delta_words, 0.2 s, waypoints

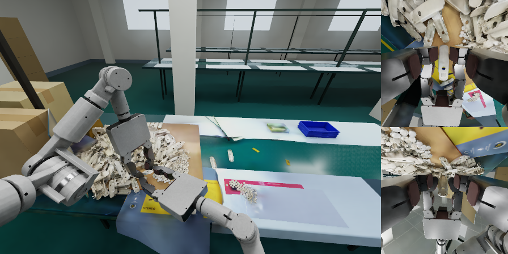R -192 589 479, -77 24 59, -61 0 -79, 63. L -217 595 499, 13 99 -10, 61 0 79, 25. Base. Camera 662, 0 55 83, 100 0 0

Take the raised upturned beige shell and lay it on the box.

R right 5 down 1 near 3 tipaway 1 open 38 L right 0 tipaway 1 close 1 B500500500
